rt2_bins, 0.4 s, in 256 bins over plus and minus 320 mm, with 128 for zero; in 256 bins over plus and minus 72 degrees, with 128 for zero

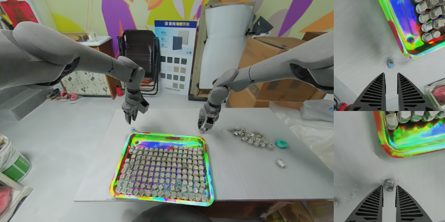R 641 -200 44, 25 0 -97, 27 96 7, 33. L 650 241 99, 13 22 -97, -85 52 0, 32. Base. Camera 50 26 654, 78 0 -63, 0 -100 0

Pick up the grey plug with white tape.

0 130 128 128 125 126 129 183 128 128 128 128 128 128 185 128 128 128
